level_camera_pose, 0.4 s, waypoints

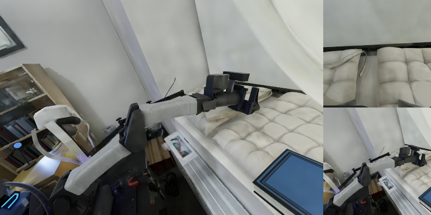R 259 351 457, 89 36 29, 30 2 -95, 74. Camera 446, -17 43 88, 93 37 0
R565588364589536529530502405074

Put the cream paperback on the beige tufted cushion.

R561589365584544531534501406074
